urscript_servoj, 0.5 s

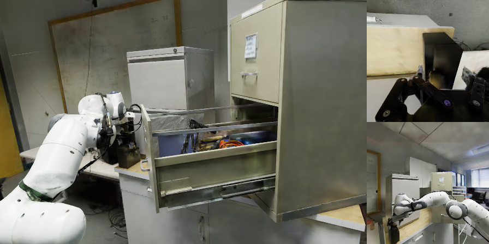R joints 24 48 15 -57 -14 119 33, 704 451 137, 24 13 -96, -10 99 11, 74. Camera -181 -571 569, 81 54 -23, 54 -84 -6
servoj([0.4225, 0.8361, 0.2659, -0.9968, -0.2508, 2.0691, 0.5836])
rq_move(25)

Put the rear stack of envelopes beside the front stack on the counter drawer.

servoj([0.3197, 0.5126, 0.2111, -1.2029, -0.2522, 1.9574, 0.5997])
rq_move(23)
